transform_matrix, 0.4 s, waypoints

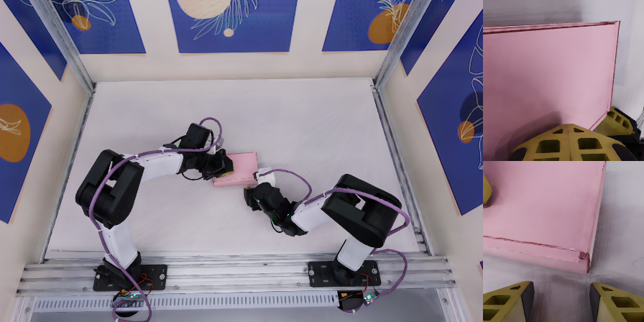R 273 -62 17, 75 32 -58, 29 -95 -14, 43. L 322 15 53, 13 -71 -69, 1 -70 72, 0. Camera -179 -11 955, 51 -1 -86, -2 -100 0
right matrix: 0.590 0.295 0.752 0.273 0.065 -0.945 0.320 -0.062 0.805 -0.140 -0.577 0.017; gripper: 0.043
left matrix: 0.992 0.014 0.127 0.322 0.101 -0.697 -0.710 0.015 0.079 0.717 -0.692 0.053; gripper: 0.000

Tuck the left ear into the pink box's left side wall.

right matrix: 0.587 0.289 0.757 0.279 0.039 -0.943 0.330 -0.056 0.809 -0.165 -0.564 0.023; gripper: 0.044
left matrix: 0.993 0.045 0.108 0.316 0.106 -0.730 -0.675 0.021 0.048 0.682 -0.730 0.041
